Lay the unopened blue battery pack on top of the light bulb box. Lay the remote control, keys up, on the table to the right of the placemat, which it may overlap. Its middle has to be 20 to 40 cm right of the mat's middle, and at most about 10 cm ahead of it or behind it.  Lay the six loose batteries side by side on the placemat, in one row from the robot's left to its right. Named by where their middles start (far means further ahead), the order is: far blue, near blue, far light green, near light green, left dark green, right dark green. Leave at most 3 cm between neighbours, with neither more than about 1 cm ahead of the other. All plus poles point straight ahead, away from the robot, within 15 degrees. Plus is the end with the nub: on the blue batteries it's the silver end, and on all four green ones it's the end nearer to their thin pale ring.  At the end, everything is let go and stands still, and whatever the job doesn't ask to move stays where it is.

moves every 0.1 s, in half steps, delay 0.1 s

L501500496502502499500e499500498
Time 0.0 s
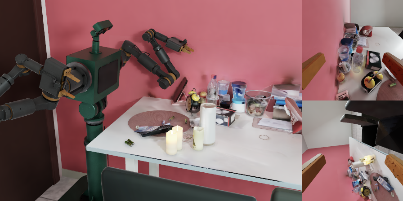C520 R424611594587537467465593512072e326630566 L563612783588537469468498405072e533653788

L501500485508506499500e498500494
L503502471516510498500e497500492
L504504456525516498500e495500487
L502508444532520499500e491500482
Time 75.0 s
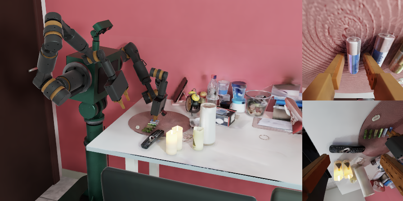C520 R469652659537591517528471592060e406545593 L506701716480598508467501406021e512676772

hold
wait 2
L500482500
L499464498
L510446505485498493539e496498495
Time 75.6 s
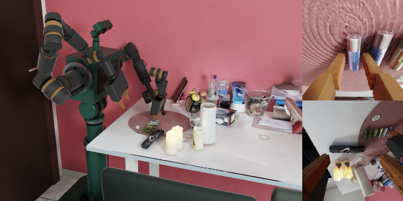C520 R469652659537591517528471592060e406545593 L506697716480598509466502406021e512675772

L522434514469498485539e502508512
L522432515467500484530
L525432517469500483518
L525432517469500483507
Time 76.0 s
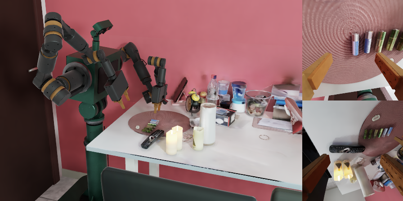C520 R469652659537591517528471592060e406545593 L510682719492599485465483408060e514675774

L525432517469500483500
L514462510482500491500
L503492503
hold
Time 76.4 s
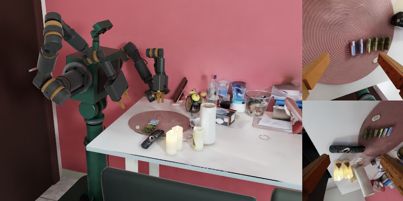C520 R469652659537591517528471592060e406545593 L514673721499596471464473411060e517673776

hold
hold
hold
hold
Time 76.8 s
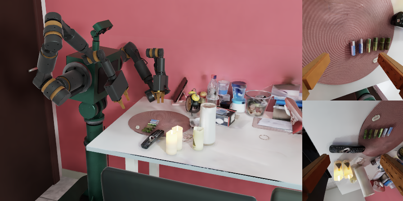C520 R469652659537591517528471592060e406545593 L514673721499596471464473411060e517673776

hold
hold
hold
hold
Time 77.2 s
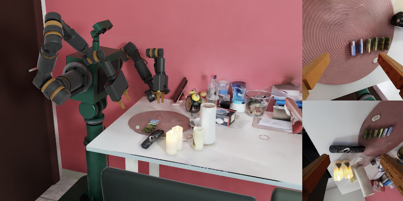C520 R469652659537591517528471592060e406545593 L514673721499596471464473411060e517673776

hold
hold
hold
hold
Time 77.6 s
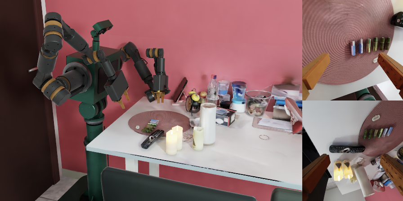C520 R469652659537591517528471592060e406545593 L514673721499596471464473411060e517673776

done
